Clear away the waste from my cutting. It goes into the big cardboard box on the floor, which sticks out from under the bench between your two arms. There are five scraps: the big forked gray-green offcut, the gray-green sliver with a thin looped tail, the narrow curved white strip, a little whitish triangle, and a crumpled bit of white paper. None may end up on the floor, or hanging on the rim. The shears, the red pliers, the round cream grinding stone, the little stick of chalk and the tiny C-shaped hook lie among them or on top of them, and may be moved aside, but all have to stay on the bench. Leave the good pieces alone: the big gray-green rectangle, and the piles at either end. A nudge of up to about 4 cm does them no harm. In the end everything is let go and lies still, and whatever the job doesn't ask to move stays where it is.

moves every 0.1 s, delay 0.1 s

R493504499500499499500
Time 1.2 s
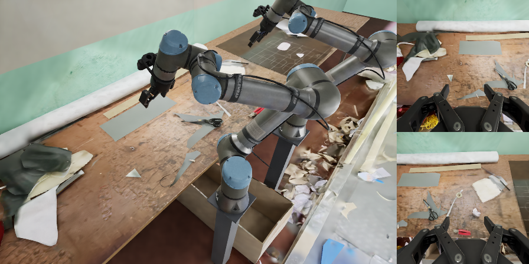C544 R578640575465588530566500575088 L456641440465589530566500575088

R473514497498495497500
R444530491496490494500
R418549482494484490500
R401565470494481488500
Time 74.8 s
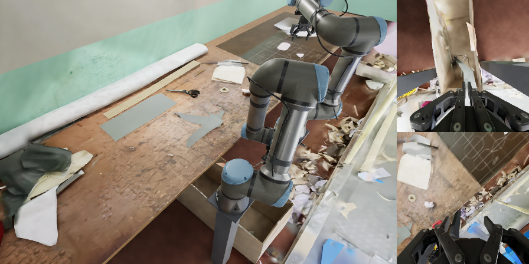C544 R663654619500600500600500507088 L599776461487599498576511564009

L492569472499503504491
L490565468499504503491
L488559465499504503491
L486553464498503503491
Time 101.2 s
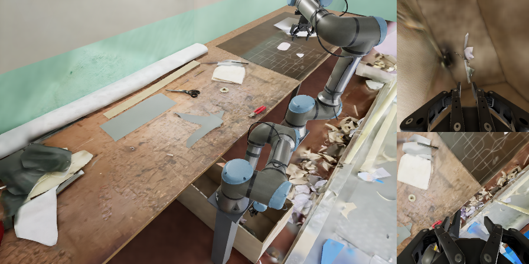C544 R663654619500600500600500507087 L595874438489599490590514542032

L507435495502500497500
L506434497504500497500
L506434499504500497500
L504434502503500497500
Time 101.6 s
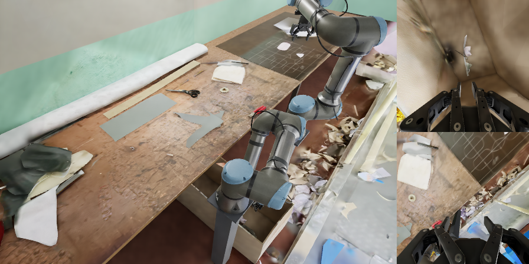C544 R663654619500600500600500507087 L597850436493599492590510542032

L503435503503500497500
L502434505503500497500
L501434505504500497500
L500434506504500497500
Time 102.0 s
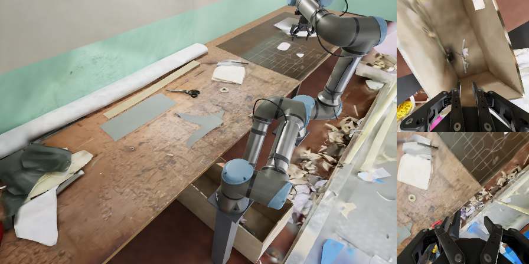C544 R663654619500600500600500507087 L598826436497600495591505542032

L499435506504500497500
L497434508502500498500
L495435508502500498500
L493435509
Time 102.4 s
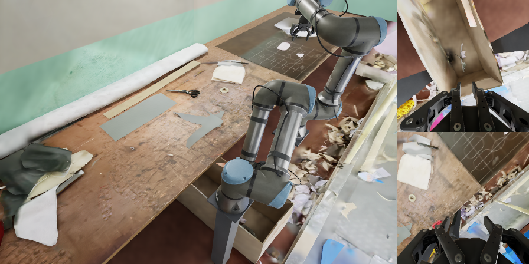C544 R663654619500600500600500507087 L597799439500600499591501542032

L492436509
L490435511
L488436511
L486436512
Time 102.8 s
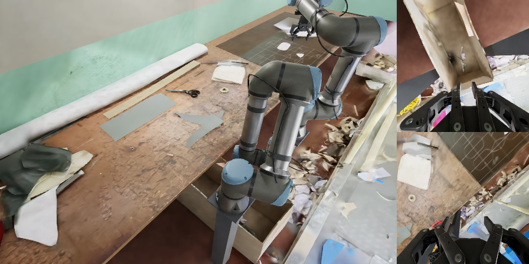C544 R663654619500600500600500507087 L594778442501600500591500542032

L485437514
L485438517
L486438520
L486439522
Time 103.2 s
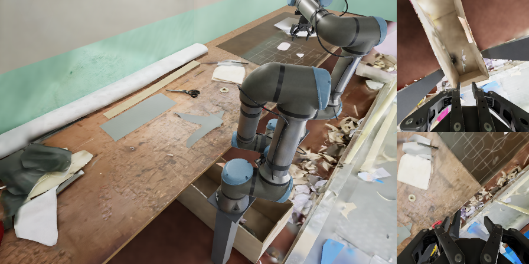C544 R663654619500600500600500507087 L588753447501600500591500542032

L486439524
L486441526
L486441528
L487442530
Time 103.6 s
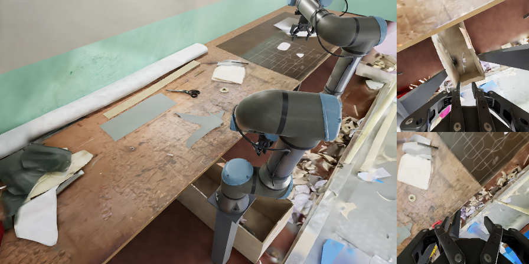C544 R663654619500600500600500507087 L584734455501600500591500542032

L487442531
L487444532
L487444533
L492465522
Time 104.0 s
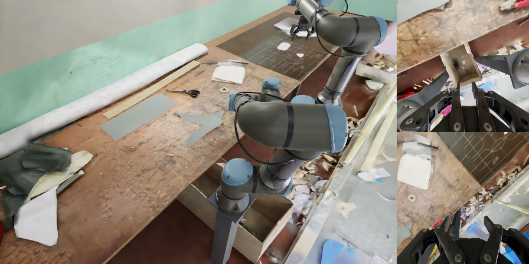C544 R663654619500600500600500507087 L579710468501600500591499542032

L497485509
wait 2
L496500507500497500500
L487500525500490500500
L472500552500481500500
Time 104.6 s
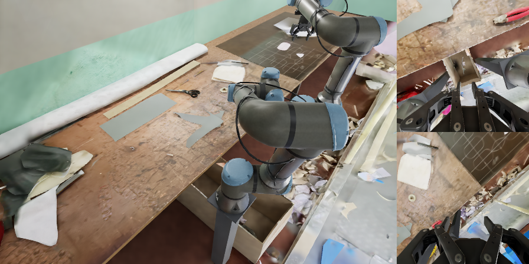C544 R663654619500600500600500507087 L577707472501600500590499544032

L454504576500472500500
L435510591500465501500
L416519597500460501500
L400528595500458500500
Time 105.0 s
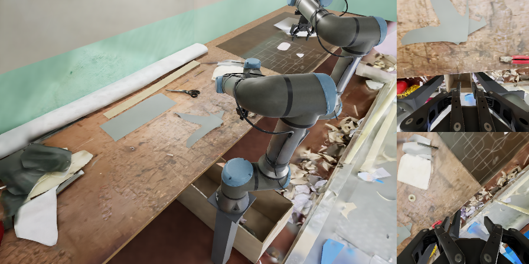C544 R663654619500600500600500507087 L556710504500600500563500578032

L390537585500459500500
L389542571500461500500
L397542553500466500500
L415536535500473500500
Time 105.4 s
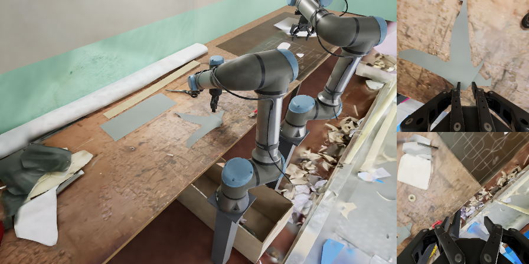C544 R663654619500600500600500507087 L521722530500600500523500597032

L446524519500484500500
L476511508500493500500
L494503503
hold
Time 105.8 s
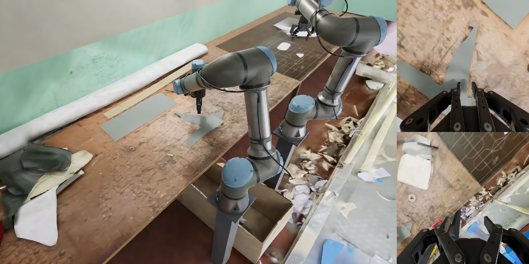C544 R663654619500600500600500507087 L503730537500600500504500600032

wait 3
L500510501500504500500
L502530503500513500500
L504538502500517500500
L504525501500512500500
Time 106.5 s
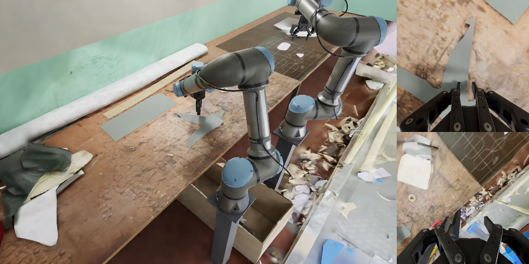C544 R663654619500600500600500507087 L503736538500600500513500599032

L502507500500504500500
hold
hold
hold
L501501499500500500468
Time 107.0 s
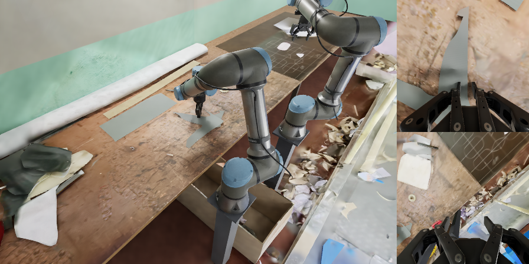C544 R663654619500600500600500507087 L503740538500600500519500598032

L501501499500500500468
L501501499500500500469
L501500500500500500484
L501501499500500500492
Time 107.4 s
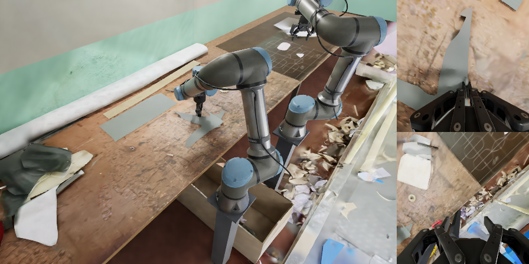C544 R663654619500600500600500507087 L504740538500600500519500598009

L500501500500500500492
L500483500500500500492
L500465500
L500445501
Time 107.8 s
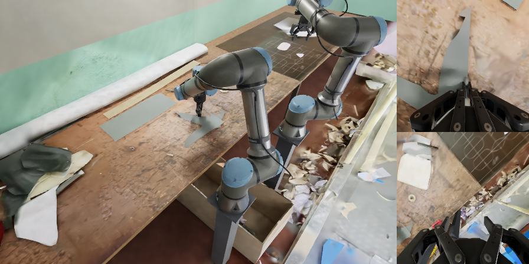C544 R663654619500600500600500507087 L504738538500600500519500598009

L499439501
L499435501
L499435501
L500435501
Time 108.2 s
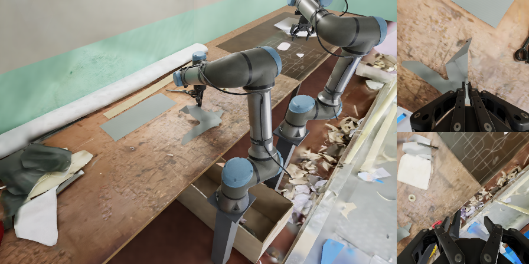C544 R663654619500600500600500507087 L504713537500600500520500598009

L500434501
L500434501
L500435501
L500435501
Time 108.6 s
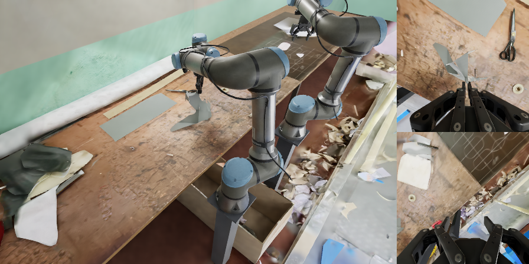C544 R663654619500600500600500507087 L504693538500600500520500598009

L500435501
L500434501
L500435500
L500435500
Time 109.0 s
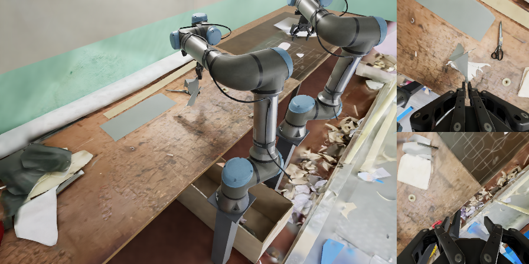C544 R663654619500600500600500507087 L504669538500600500520500598009

L500435500
L500458501
L500483501
hold
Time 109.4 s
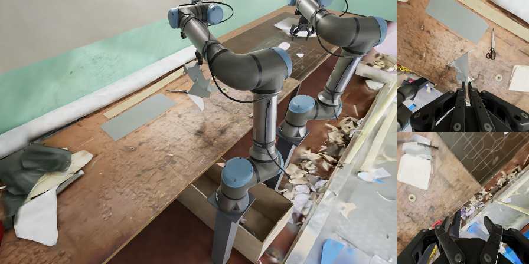C544 R663654619500600500600500507087 L504650538500600500520500598009

hold
hold
L507499498
L527497490500503500492
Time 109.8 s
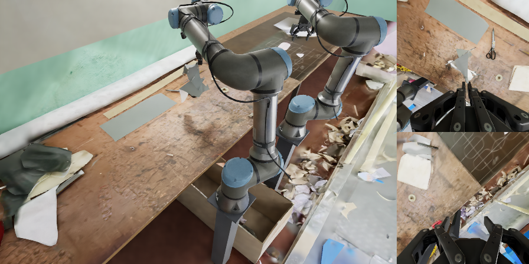C544 R663654619500600500600500507087 L504650538500600500519500598009

L554493476500508500492
L581491461501512500492
L598493444502515500492
L609498427502517500492
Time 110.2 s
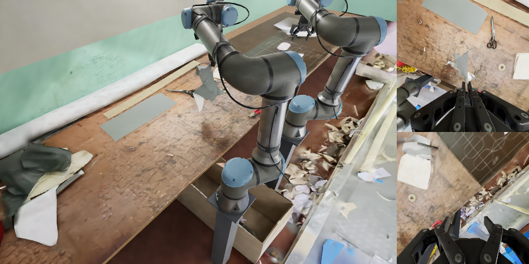C544 R663654619500600500600500507087 L525649528500600500530500596009

L610504409502520500492
L604513396502521500492
L592522386502521499492
L577531383502521499492
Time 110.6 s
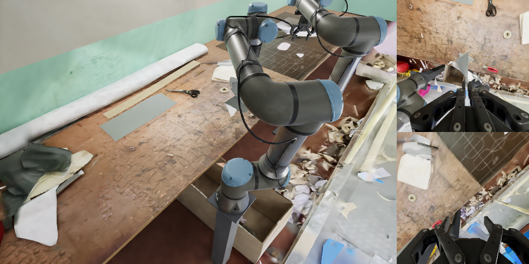C544 R663654619500600500600500507087 L564652494501600502552498585009

L561538385501520499492
L545543393501519500492
L531543406501517500492
L519540422501514499492
